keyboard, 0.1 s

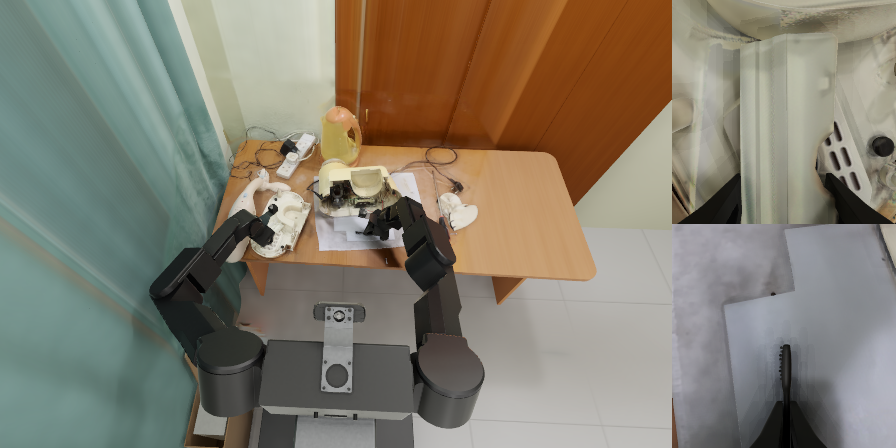R 110 1177 722, -58 81 9, 15 0 99, 4. L -254 1154 685, 18 96 20, 78 -1 -62, 44. Camera 1194, 0 84 54, 100 0 0

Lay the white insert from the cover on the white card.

R> x4 L> x6
